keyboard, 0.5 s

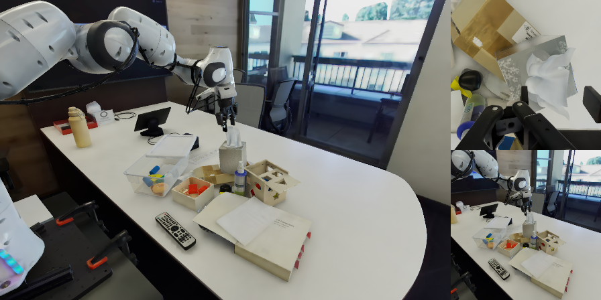R 14 371 1016, 10 98 15, 55 -18 81, 62. Camera 645, 0 43 90, 100 1 0

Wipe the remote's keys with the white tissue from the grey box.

> f6 x62
